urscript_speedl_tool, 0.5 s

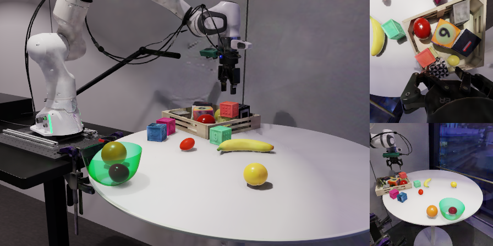R 175 234 1412, 2 100 -1, -33 1 94, 83. Camera 375, 0 25 97, 100 0 0

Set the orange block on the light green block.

speedl(in_tool([0.021, -0.069, -0.010, 0.00, -0.01, -0.67]), a=5)
rq_move(16)
